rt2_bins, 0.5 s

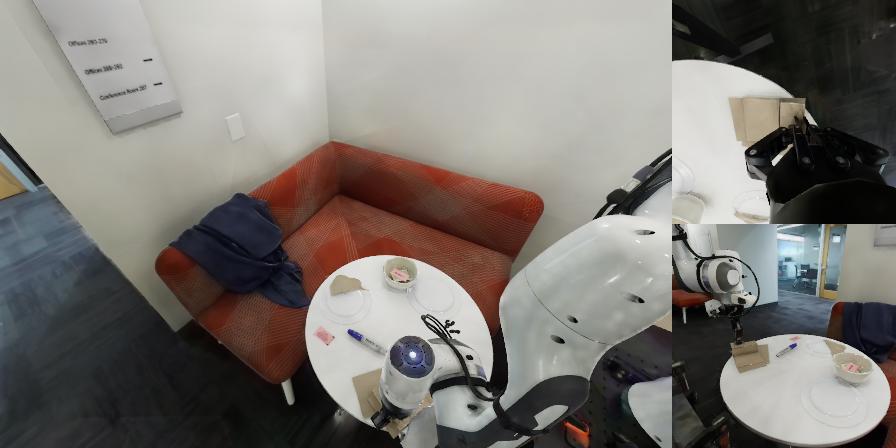R 474 284 61, -1 0 -100, 36 93 0, 9. Camera 455 499 867, 45 -60 -66, -82 -57 -4

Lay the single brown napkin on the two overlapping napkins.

0 130 133 116 128 128 128 255
